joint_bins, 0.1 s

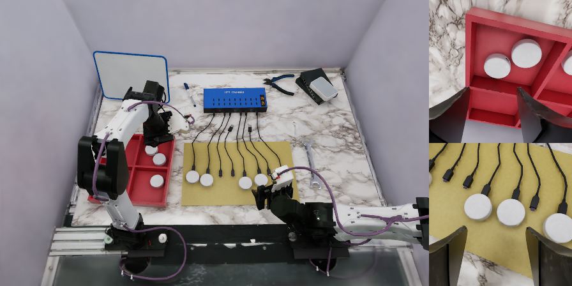R joints 77 42 9 -3 50 31, 153 -132 85, 85 35 -39, 37 -93 -3, 73. L joints -11 101 79 -59 9 72, 341 253 109, 11 -16 -98, -99 -12 -9, 56. Camera -162 41 962, 49 0 -87, -1 -100 0

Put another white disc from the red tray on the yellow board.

129 129 128 128 128 129 214 131 130 125 130 129 128 172
